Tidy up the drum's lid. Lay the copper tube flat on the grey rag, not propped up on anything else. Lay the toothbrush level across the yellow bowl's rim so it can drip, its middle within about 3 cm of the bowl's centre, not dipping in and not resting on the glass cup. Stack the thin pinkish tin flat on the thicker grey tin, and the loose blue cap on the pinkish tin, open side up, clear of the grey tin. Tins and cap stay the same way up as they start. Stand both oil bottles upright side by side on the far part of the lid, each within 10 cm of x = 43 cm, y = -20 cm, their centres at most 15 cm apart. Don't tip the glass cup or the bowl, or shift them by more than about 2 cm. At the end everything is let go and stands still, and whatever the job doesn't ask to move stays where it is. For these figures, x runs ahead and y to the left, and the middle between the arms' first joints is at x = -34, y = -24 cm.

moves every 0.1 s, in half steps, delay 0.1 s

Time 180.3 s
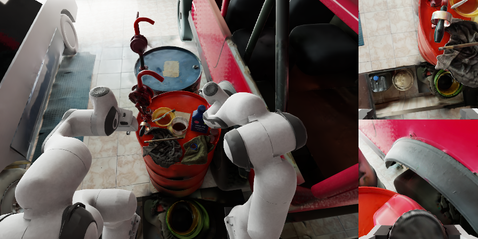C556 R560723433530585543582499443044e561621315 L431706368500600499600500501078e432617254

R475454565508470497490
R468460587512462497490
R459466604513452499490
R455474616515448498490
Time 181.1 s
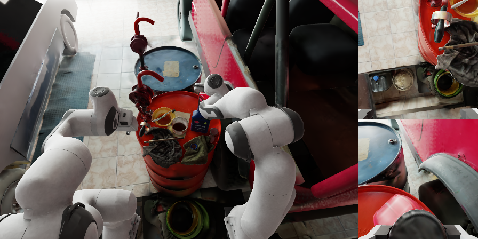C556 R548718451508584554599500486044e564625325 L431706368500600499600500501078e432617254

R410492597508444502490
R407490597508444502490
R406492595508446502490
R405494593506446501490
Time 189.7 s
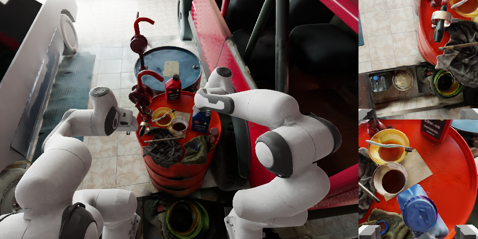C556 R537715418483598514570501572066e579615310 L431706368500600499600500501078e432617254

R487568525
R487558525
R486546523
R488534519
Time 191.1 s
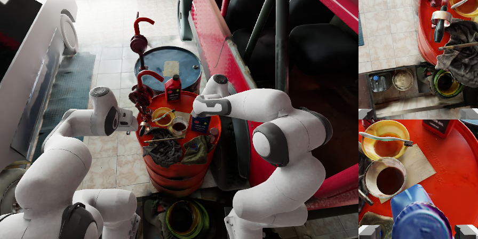C556 R535725420484598515569500573066e580618317 L431706368500600499600500501078e432617254

R498504508
R500500507
R502496506
R500496504
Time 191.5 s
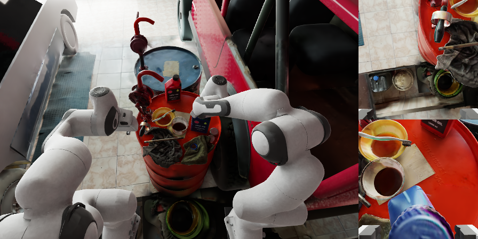C556 R535726421484597516569500572066e579619318 L431706368500600499600500501078e432617254

hold
hold
hold
hold
R499500498500500500460
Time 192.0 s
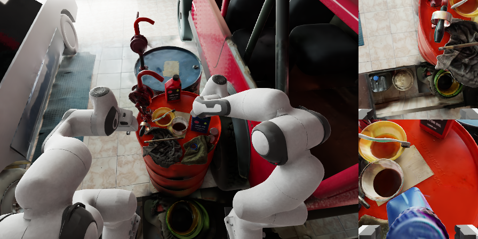C556 R535726421484597516569500572066e579619318 L431706368500600499600500501078e432617254

R499500498500500500460
R499500498500500500460
R499500498500500500460
R499500498500500500460
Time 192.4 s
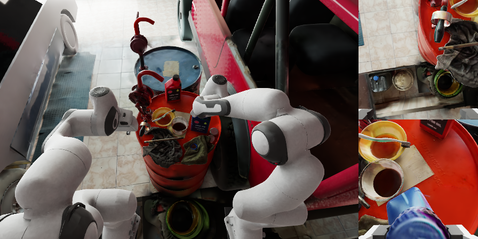C556 R535726421484597516569500572047e579619319 L431706368500600499600500501078e432617254

R499500498500500500460
R499486498
R499470498
R500460500
R499448503
R500442522500496493490
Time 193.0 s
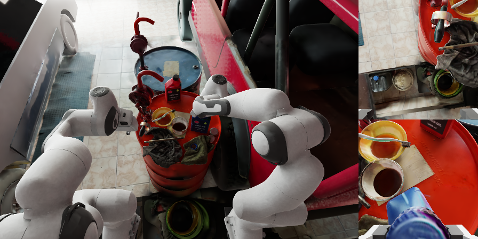C556 R535726421484598515569500572047e579619319 L431706368500600499600500501078e432617254

R500440538503492486490
R498446568504484481490
R492456592505480478490
R473470614503476486490
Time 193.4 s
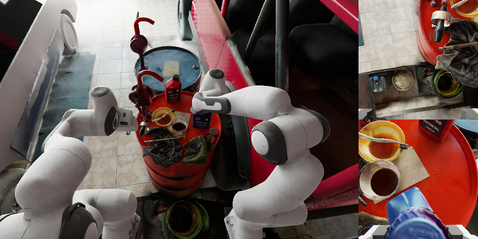C556 R535720427491598516564493577047e579620321 L431706368500600499600500501078e432617254

R456484628501474494490
R440492630499470503490
R433496633498468508490
R432496628498466511490
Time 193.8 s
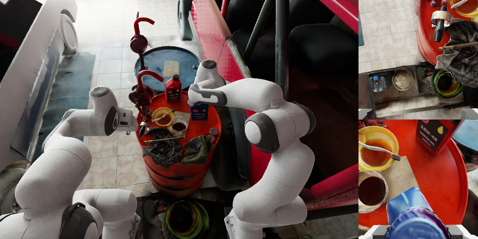C556 R528721442491598515554492584047e578628333 L431706368500600499600500501078e432617254

R432492624496468512490
R435488615496470512490
R437484606496472512490
R445484592497476514490
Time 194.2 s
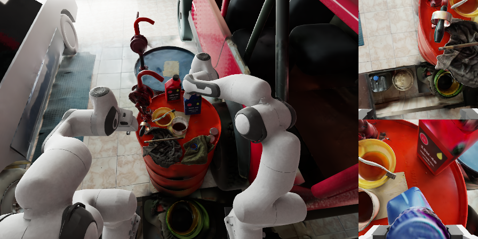C556 R520724457486598511542496591047e575641346 L431706368500600499600500501078e432617254

R452484580497478514490
R464488563498482511490
R473490548499486510490
R481488533501490509490
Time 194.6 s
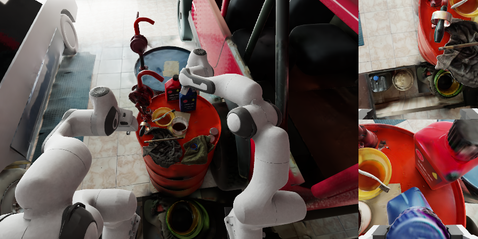C556 R515726465482598508536499593047e572651353 L431706368500600499600500501078e432617254

R485490521500492507490
R488490515500492507490
R489492509499492506490
R490494506500494504490
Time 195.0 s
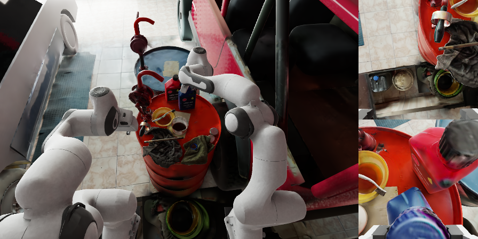C556 R514726467481598508535499594047e572654355 L431706368500600499600500501078e432617254

R490494506500494504490
R490494506500494504490
R490494506500494504490
R490494506500494504490
R490494506500494504490
R490494504500494504490
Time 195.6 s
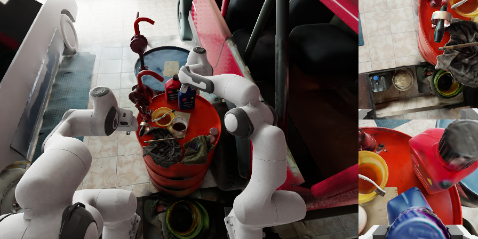C556 R514726467481598508535499594047e571655355 L431706368500600499600500501078e432617254

R492494503500494504490
R494494502
R496494500
R500492500
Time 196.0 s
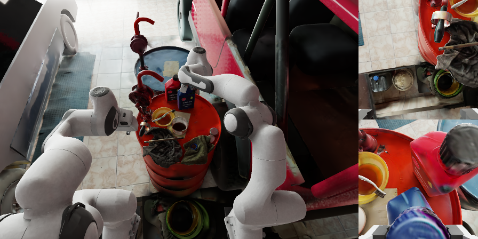C556 R513726468480598508532499595047e571656356 L431706368500600499600500501078e432617254

R502492499
R503492498
R503492498
R502492499
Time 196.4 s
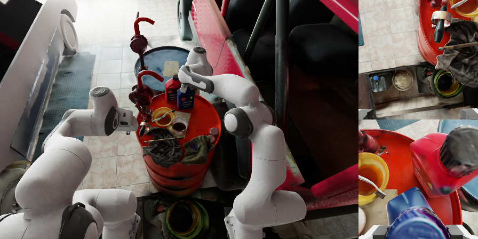C556 R513726468479597508532499595047e572656356 L431706368500600499600500501078e432617254

R501492497
R501492497
R502492499
R502492499500502500524
R502492499500502500524
R502492499500502500523
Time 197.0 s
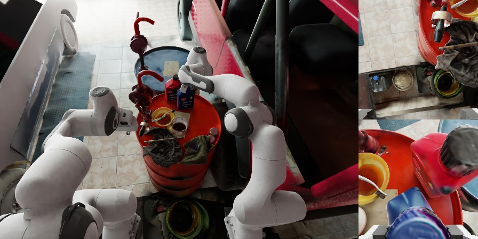C556 R513725468478597508532499595065e572656356 L431706368500600499600500501078e432617254

R502500496499500498506
R503512493
R503520493
R502520496
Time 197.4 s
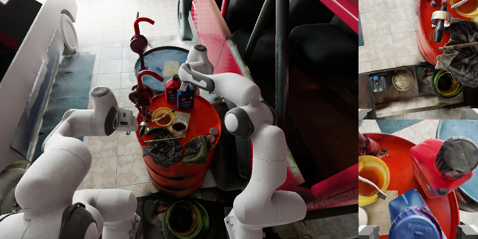C556 R513723468478597508532499595069e572655356 L431706368500600499600500501078e432617254

R501518497
R506496498
R510474501
R513452499
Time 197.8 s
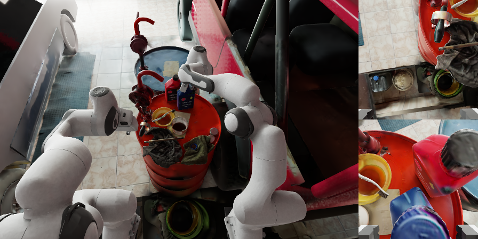C556 R513724467479597507532500595069e572655355 L431706368500600499600500501078e432617254

R515432498
R519432488
R520440483
R531464466499494498460
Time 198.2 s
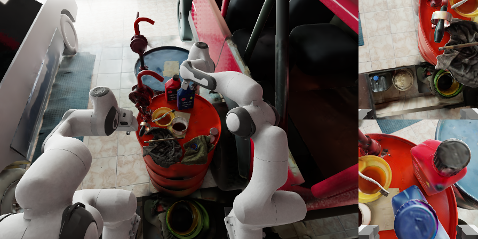C556 R515716467479597508533499594069e573651354 L431706368500600499600500501078e432617254

R542486447498490497460
R558514420498486494464
R569530399500484493486
R575546386502480492507
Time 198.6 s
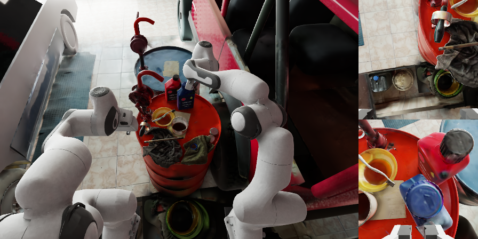C556 R522717461481598505528501596016e577644349 L431706368500600499600500501078e432617254

R579554374501478490500
R578560370502476489500
R576564369502476489500
R573566368504476491500
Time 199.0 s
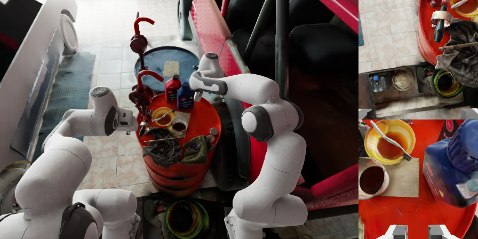C556 R533728445485599501517502599018e582635342 L431706368500600499600500501078e432617254

R571568372504476491500
R570568375505476490500
R570568380505476490500
R570568382507474489500
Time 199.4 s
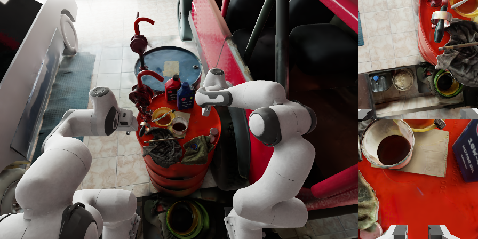C556 R543741428489599498506503600018e585629335 L431706368500600499600500501078e432617254

R572568386507474489500
R570566394509474487500
R567562401509474487500
R560552415509476487500
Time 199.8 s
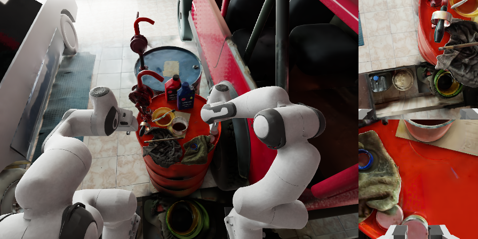C556 R553753412494600496495504600018e587626331 L431706368500600499600500501078e432617254

R551544427508478490500
R539530447509482492500
R531522459508486495500
R521508477508490495500
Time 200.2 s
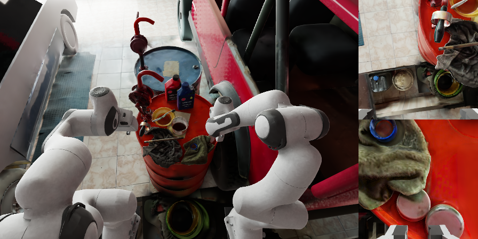C556 R559761402498600496488504599018e587625330 L431706368500600499600500501078e432617254

R512498490508492497500
R506492498508494497500
R504490502508494497500
R502490503508494497500
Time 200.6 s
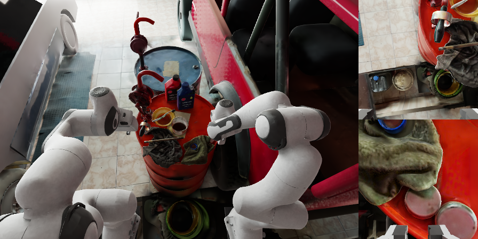C556 R560761400499600496487504599018e588625330 L431706368500600499600500501078e432617254

R502490503508494497500
R503492501506496498500
R503496501
hold
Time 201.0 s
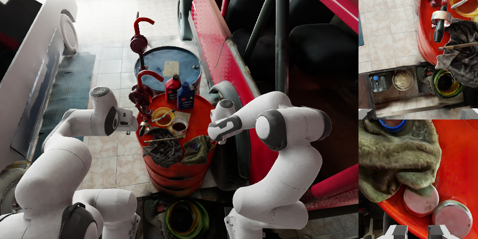C556 R561760400499600499484501599018e587624329 L431706368500600499600500501078e432617254

hold
hold
hold
hold
